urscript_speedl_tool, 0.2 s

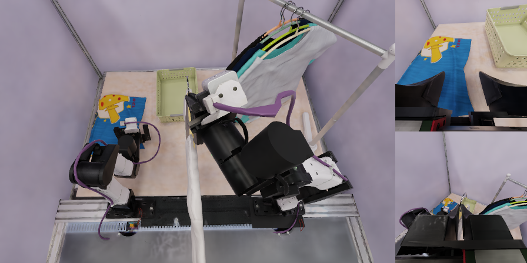R -24 336 253, -49 -12 86, 87 -4 49, 6. L -322 877 494, -16 16 98, 99 9 14, 91. Camera 937, -3 88 47, 100 3 0

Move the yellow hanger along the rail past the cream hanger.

speedl(in_tool([0.009, 0.034, -0.139, 0.35, -0.12, 0.04]), a=5) # right
rq_move(255) # right
speedl(in_tool([0.000, 0.000, 0.000, 0.00, 0.00, 0.00]), a=5) # left
rq_move(1) # left
